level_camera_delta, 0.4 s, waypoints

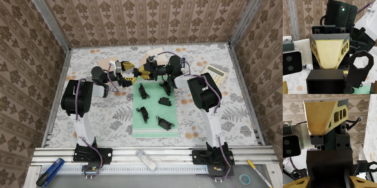R -43 769 550, -99 -6 -12, -5 100 -5, 31. L -82 757 543, 99 -8 15, 15 -1 -99, 77. Camera 943, -5 88 48, 100 5 0

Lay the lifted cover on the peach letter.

R500494499502501499469 L505507504500501500501
